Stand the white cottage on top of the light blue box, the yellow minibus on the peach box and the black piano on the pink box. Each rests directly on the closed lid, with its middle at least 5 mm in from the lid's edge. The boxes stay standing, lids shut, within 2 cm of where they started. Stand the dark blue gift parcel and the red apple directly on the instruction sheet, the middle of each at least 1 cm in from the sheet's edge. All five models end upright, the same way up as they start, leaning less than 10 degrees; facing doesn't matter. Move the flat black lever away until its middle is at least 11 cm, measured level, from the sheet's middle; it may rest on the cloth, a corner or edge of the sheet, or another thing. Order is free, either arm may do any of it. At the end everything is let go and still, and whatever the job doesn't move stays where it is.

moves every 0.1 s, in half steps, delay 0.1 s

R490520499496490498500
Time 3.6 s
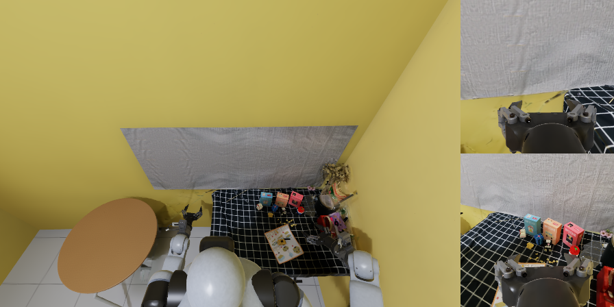C545 R600747357467558574592502539090e600715217 L436786415512529595599500488090e416775255

R480538501490480495500
R474552498484468493488e558432542
R474558498483460489488e569424558
R476560497481458487484
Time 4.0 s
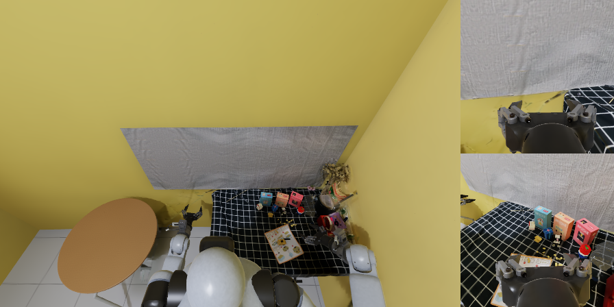C545 R596754357457564564584501555084e607708223 L436786415512529595599500488090e416775255

R478552497483458487490
R480548497485458485486
R482548499485460483490
R480546499487460483486
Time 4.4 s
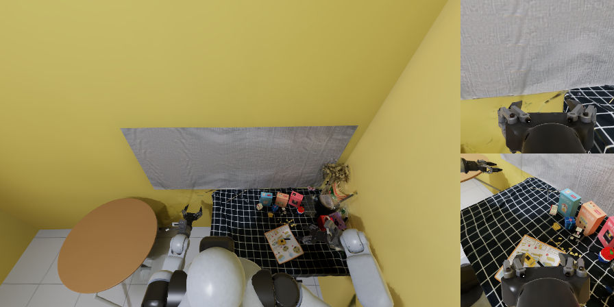C545 R591765356449576541563501577067e619699238 L436786415512529595599500488090e416775255

R480546499489458483491
R480548497491458481489
R478548499491456479493e527478582
R476548497493456480500e521482579
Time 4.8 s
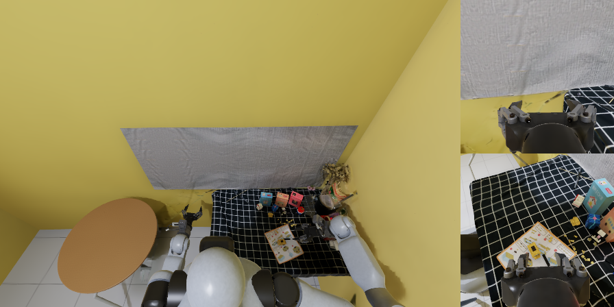C545 R587774356451585520537500593053e626696254 L436786415512529595599500488090e416775255

R476548499495458480500
R474554496495460480500
R468560498497458480500
R472552496499468488500
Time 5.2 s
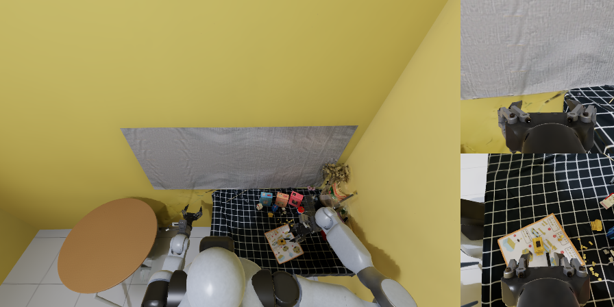C545 R582786356463593502504499600051e629694270 L436786415512529595599500488090e416775255

R478542495498482494500
R492524496498492496500
R496508498
hold
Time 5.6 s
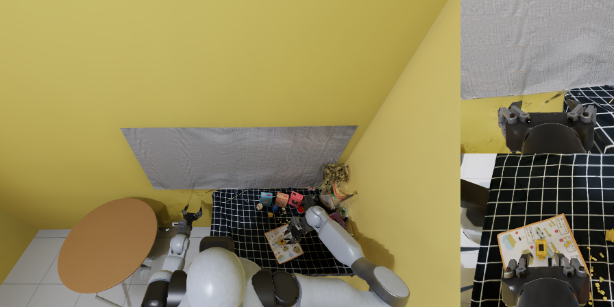C545 R579791356466594498496500600051e630694277 L436786415512529595599500488090e416775255

hold
R492518500
R484538497
R482546493
R484544493
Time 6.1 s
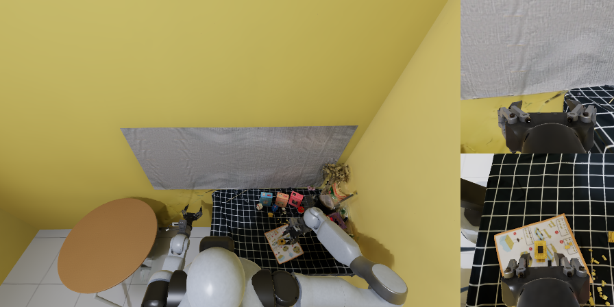C545 R577796356466594499495500600051e630694278 L436786415512529595599500488090e416775255

R488532497
R492524498
R498512500500500500460
R500504498500498500460
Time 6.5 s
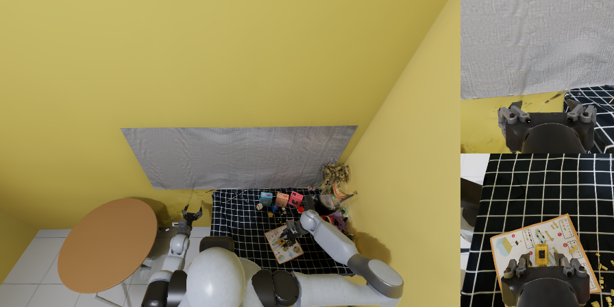C545 R575802356466594498495500600045e630694281 L436786415512529595599500488090e416775255

R502500500500500500461
R502500500500500500474
R502500500500500500474
R500500500500500500474
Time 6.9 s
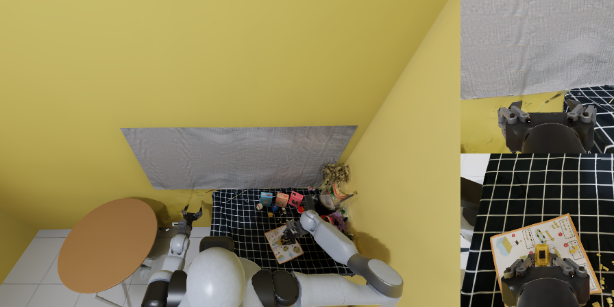C545 R575802356466594498495500600027e630694281 L436786415512529595599500488090e416775255

R500488500
R500476500
R500462504
R498456504
R498472504
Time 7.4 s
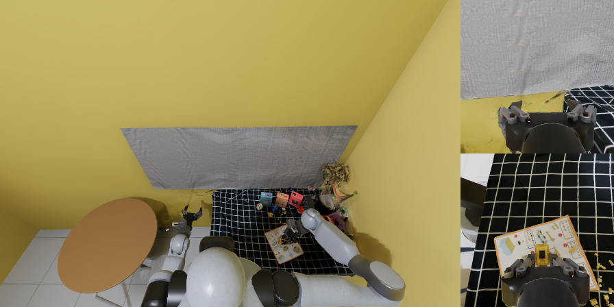C545 R575796355466594498494501600027e630694280 L436786415512529595599500488090e416775255

R498488502
R500498500
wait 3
R501482514500502500490
R502468526500504500490
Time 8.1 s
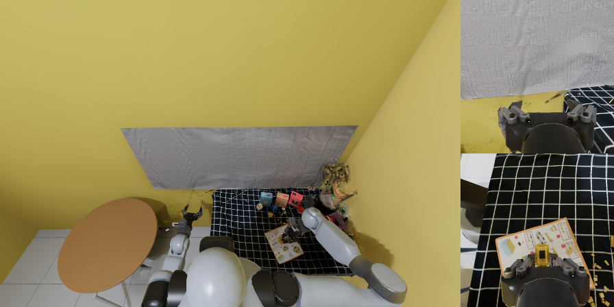C545 R575794355466594498495500600027e630694279 L436786415512529595599500488090e416775255

R510460567502508500490
R514460593502514500490
R521458618502520498490
R522458624502522500490
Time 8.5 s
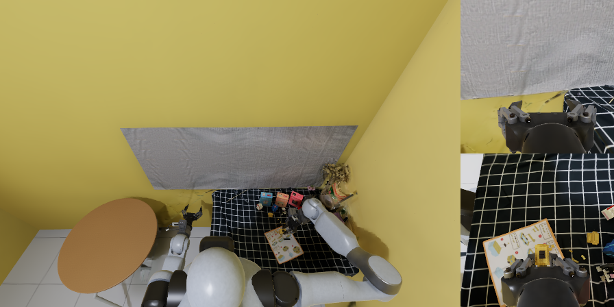C545 R577787369466594500502500600027e629694287 L436786415512529595599500488090e416775255

R522458628502522500490
R526460626500524498490
R524460628500524500490
R524460628502524500490e468474590
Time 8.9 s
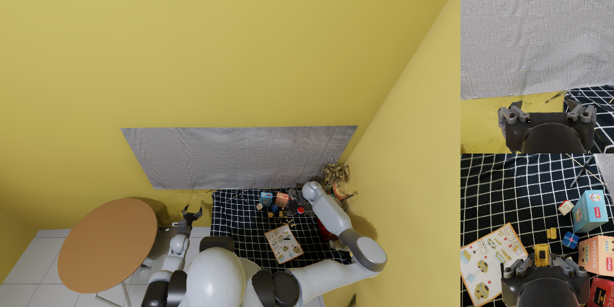C545 R581779394466594506518500598027e626693304 L436786415512529595599500488090e416775255

R525466618502522498490e465470584
R527472608500518498490
R521484581500512500490
R516494561500508498490
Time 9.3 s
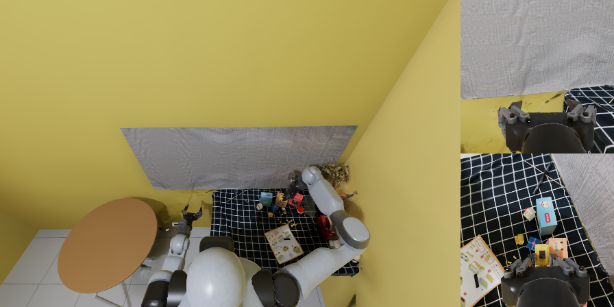C545 R584772418468594511531500595027e619689321 L436786415512529595599500488090e416775255

R510508537
R505516524
R505520508e491490511
R504518502e496486506
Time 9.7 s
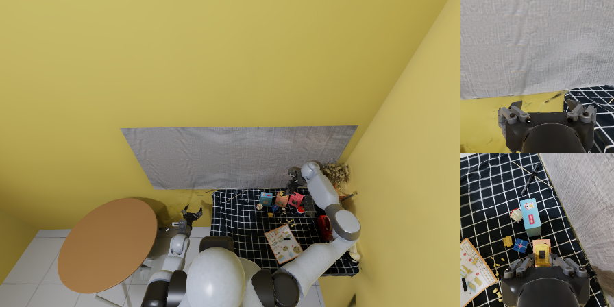C545 R585774424468594511533500594027e615689327 L436786415512529595599500488090e416775255

R504510500500500498518
R500504502502500500518
R500500502502500500515
R500502500500500500505
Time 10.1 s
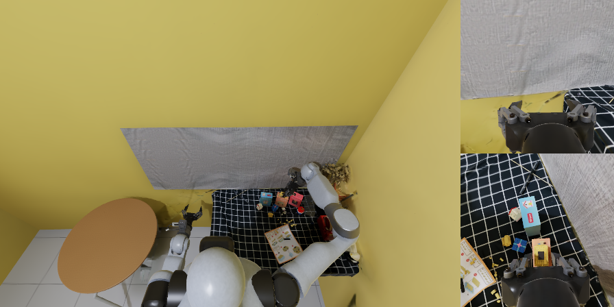C545 R586775424468594512533500594043e615688328 L436786415512529595599500488090e416775255

hold
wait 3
R506480496
R514458495
R519444477504514506500
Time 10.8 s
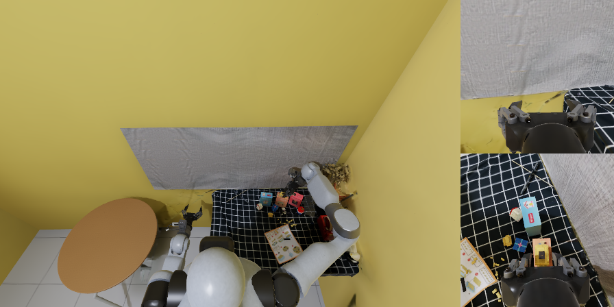C545 R586773423468594511533500594043e616687326 L436786415512529595599500488090e416775255

R523442457507528514500
R516468441509536519506
R500492438513540521506e550516371
R492518437513540521513e540524370
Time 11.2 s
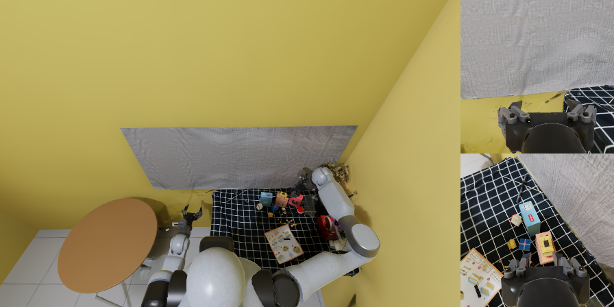C545 R590764414462588527557499582048e625688306 L436786415512529595599500488090e416775255

R496534442513540519510
R491544449515540517506
R493548453515540515500
R491554455517540515500
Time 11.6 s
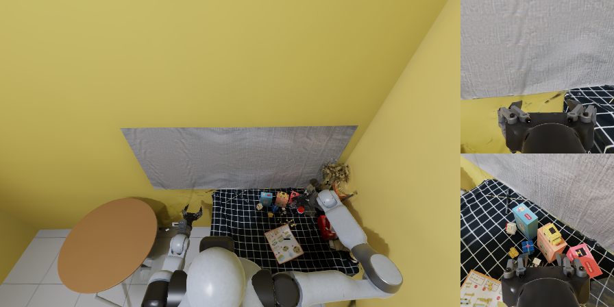C545 R591771406464578550580499560057e629693282 L436786415512529595599500488090e416775255

R491558457517540513500
R493568455515540513500
R490572459517538511500
R488564471512526507500
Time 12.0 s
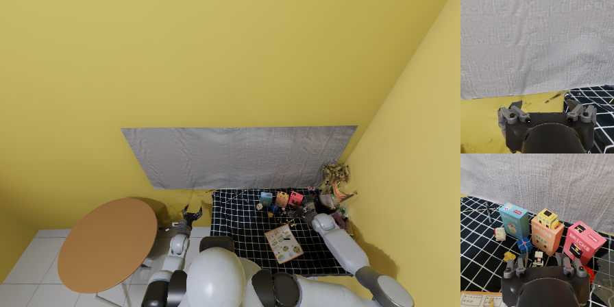C545 R592782400476566571594499533057e629695269 L436786415512529595599500488090e416775255

R483552487504512504500
R490524501
R496512496
R504504498
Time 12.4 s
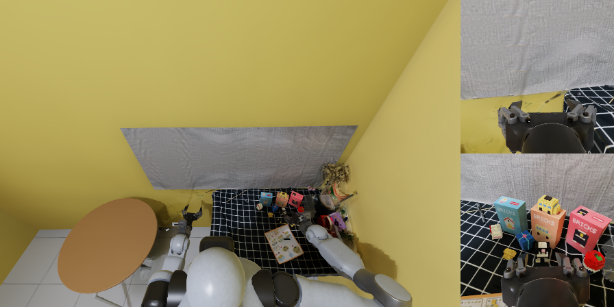C545 R589788399478564574596500528057e629694269 L436786415512529595599500488090e416775255

R504502498
hold
hold
hold
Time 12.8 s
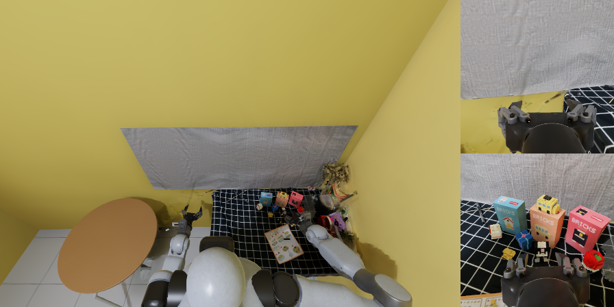C545 R590789399479564574596500528057e629694271 L436786415512529595599500488090e416775255

R497512512
R493524524
R490532533
R492536536
R494532532
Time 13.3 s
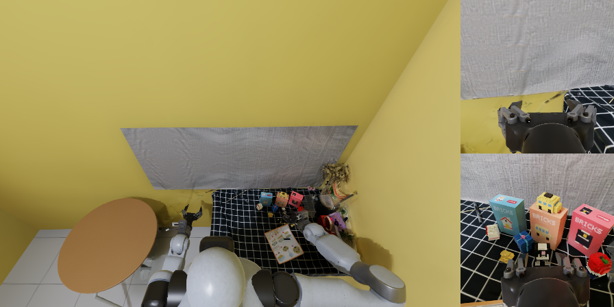C545 R588794405478564574596500528057e630694279 L436786415512529595599500488090e416775255

R495526524
R499518516
R497514512
R500508508500502500460
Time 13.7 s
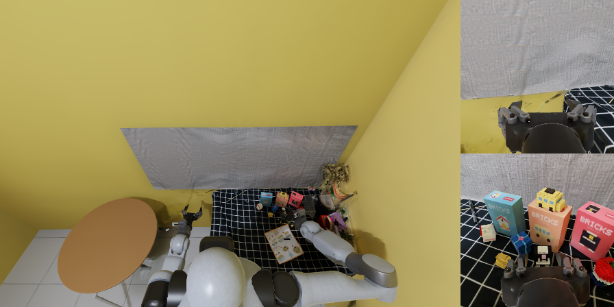C545 R587798409479564574596500528057e629694286 L436786415512529595599500488090e416775255

R500502502500502500460
R500500500500500500460
R500500500500500500466
R500500500500500500466
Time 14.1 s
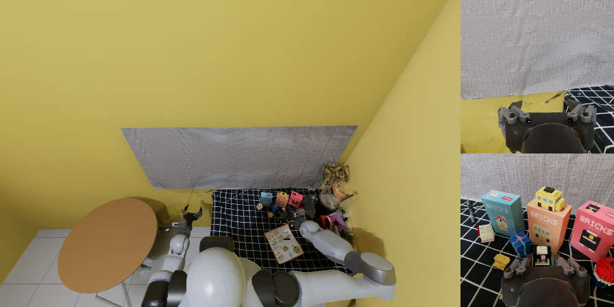C545 R587798409479564574596500527035e629694287 L436786415512529595599500488090e416775255

R500500500500500500466
R500488500
R500476500
R498460504
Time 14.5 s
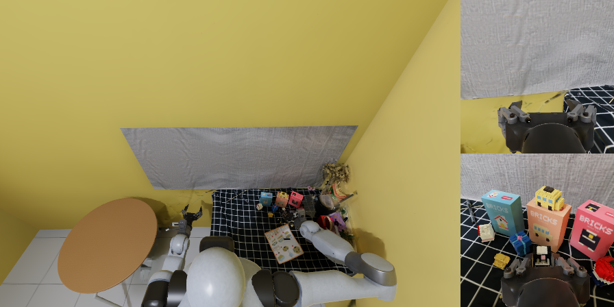C545 R587797408480565573596500527035e629694286 L436786415512529595599500488090e416775255

R496450506
R496466506
R498484504
R498496502
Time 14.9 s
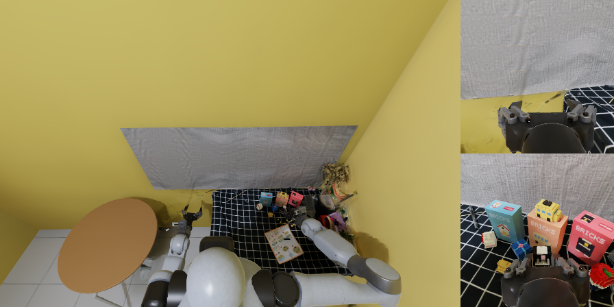C545 R587791409479565574596500527035e630694282 L436786415512529595599500488090e416775255

R498496502
R498496502
R498496502
R500496502
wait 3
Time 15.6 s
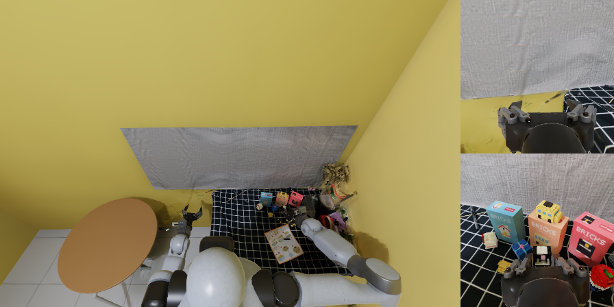C545 R587791409479564574596500527035e630694280 L436786415512529595599500488090e416775255

hold
R500476494
R501454488
R504420492
R510400495
R537406524
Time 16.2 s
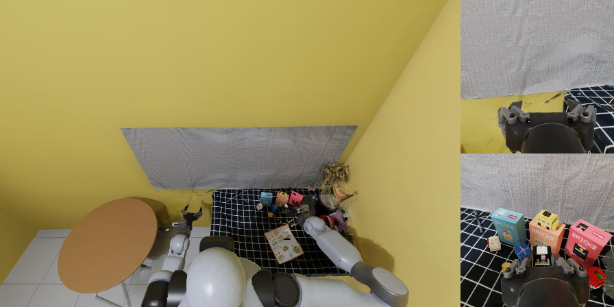C545 R589778406479565573596500527035e630694274 L436786415512529595599500488090e416775255

R557426550
R582456571
R591474584
R578494569
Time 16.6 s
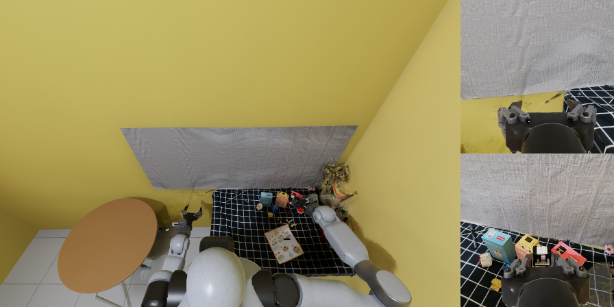C545 R601767418478564573596501528035e629694276 L436786415512529595599500488090e416775255

R563502552
R538514530
R525526518
R512528505
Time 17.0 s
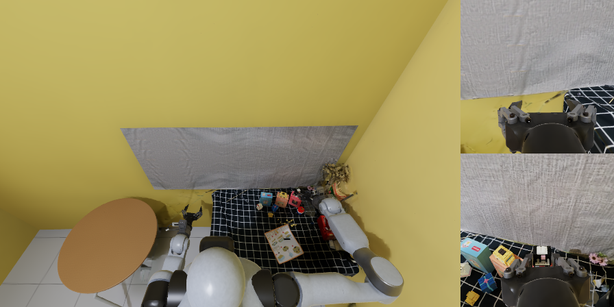C545 R610768426479564574596500527035e630693284 L436786415512529595599500488090e416775255

R504522500
R500514498498500500518
R498510498498500500518
R500506500498500500515
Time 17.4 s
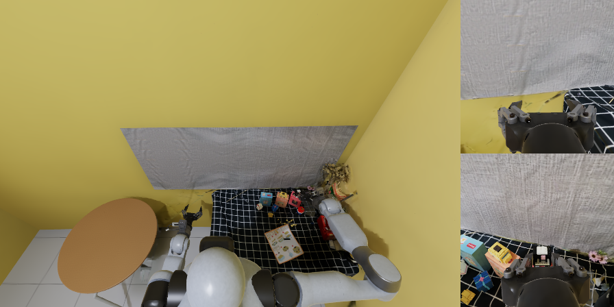C545 R610770426479564574596500527047e629693286 L436786415512529595599500488090e416775255

R500506500498500500505
R500506498
R498504498
R498504498
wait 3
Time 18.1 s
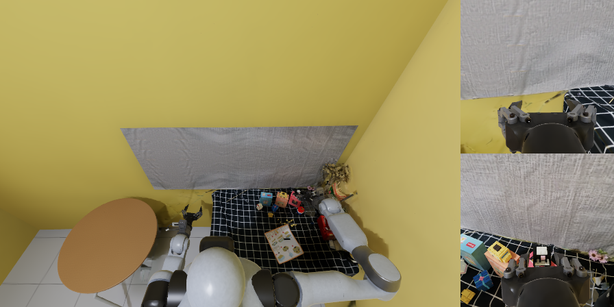C545 R610771426479565573596500527051e629693284 L436786415512529595599500488090e416775255

hold
R505490484
R510480471
R523490447498496498505
R526508429492492498505
R535538412484490495510
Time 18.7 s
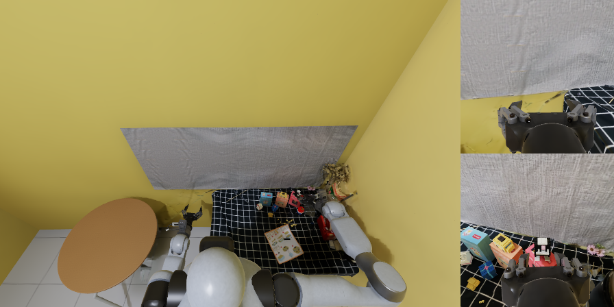C545 R614772415478568570595500530055e630694278 L436786415512529595599500488090e416775255

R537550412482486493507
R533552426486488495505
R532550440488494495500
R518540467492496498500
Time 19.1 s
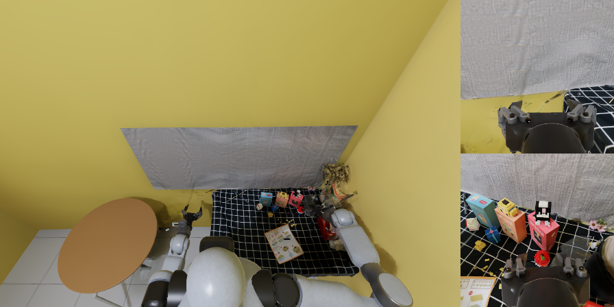C545 R620782400475576560592500538062e629695271 L436786415512529595599500488090e416775255

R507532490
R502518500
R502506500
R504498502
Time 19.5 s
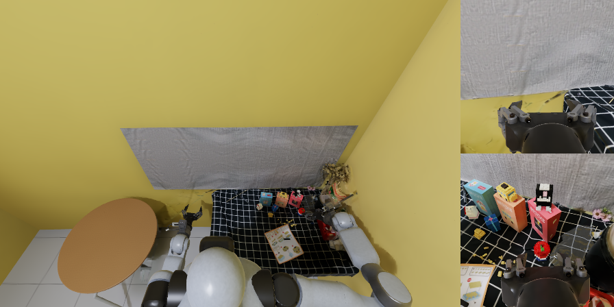C545 R620786398474577559592501539062e629695272 L436786415512529595599500488090e416775255

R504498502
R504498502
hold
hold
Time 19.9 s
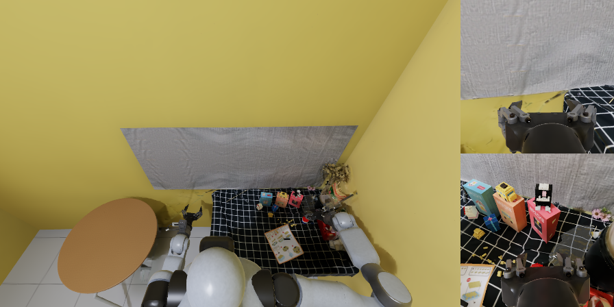C545 R620786398474577559592501539062e629695272 L436786415512529595599500488090e416775255

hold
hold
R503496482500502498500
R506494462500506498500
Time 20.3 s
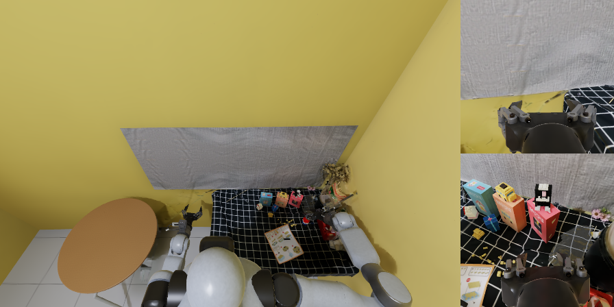C545 R621786398475577559592500539062e629695268 L436786415512529595599500488090e416775255

R512492437500512500500
R511488423500516500500
R508490428502514500500
R501494444502510500500
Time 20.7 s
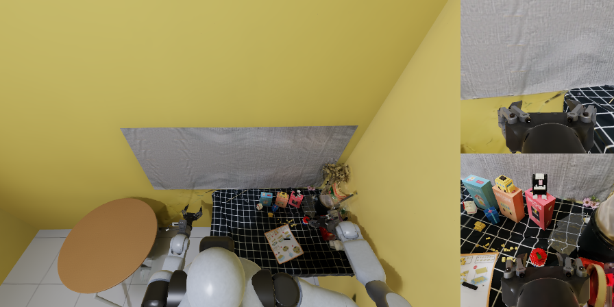C545 R624784384482577561596500529062e626696256 L436786415512529595599500488090e416775255

R500506472
R497514492e500486502
R496512500e503486510
R498508496
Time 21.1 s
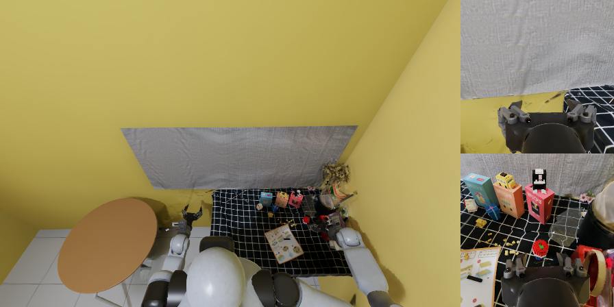C545 R624785381483576562596499527062e625696251 L436786415512529595599500488090e416775255

R500502498
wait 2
R496516508
R493530520
R488542527
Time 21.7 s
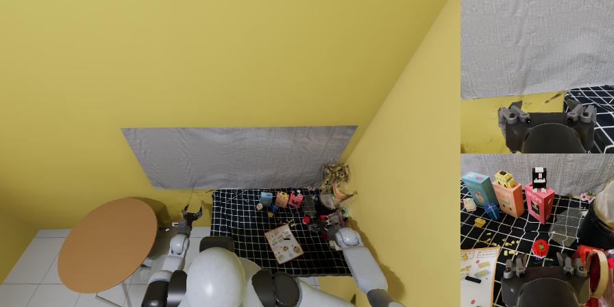C545 R623788383483576562596499527062e626696254 L436786415512529595599500488090e416775255

R490544529
R492538526
R495532522
R497522514
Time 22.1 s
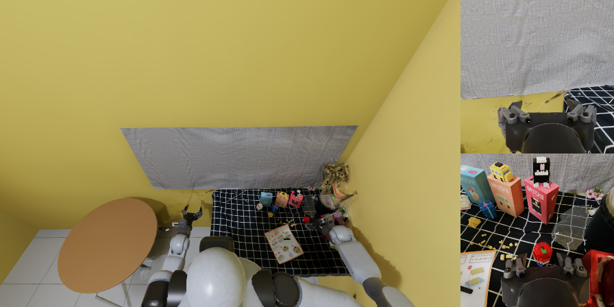C545 R621796388483576562596499527062e628695262 L436786415512529595599500488090e416775255

R497516510
R502510504498500500460
R500506500498500500460
R500502498500500502460
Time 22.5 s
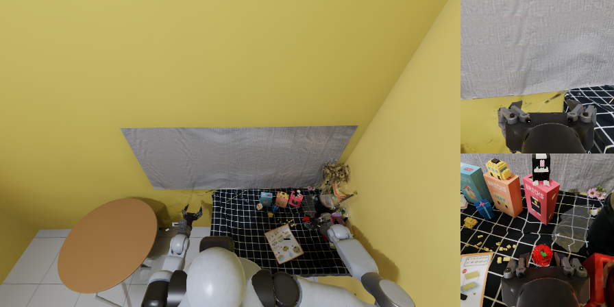C545 R621797390483577562596499527042e629695266 L436786415512529595599500488090e416775255

R500502498500500502460
R500502498500500500460
R500502498500500500460
R498490498
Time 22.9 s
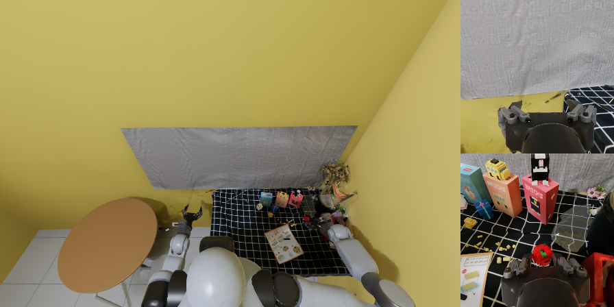C545 R621797390483577562596500527042e628695265 L436786415512529595599500488090e416775255

R500478498
R500462502
R500450506
R498466506
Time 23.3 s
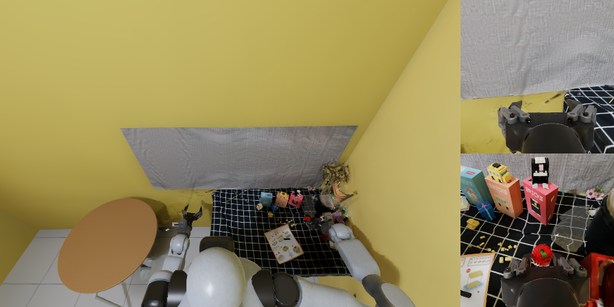C545 R621792389483577561596500527042e628695263 L436786415512529595599500488090e416775255

R498484506
R498496502
R500496502
R502496502
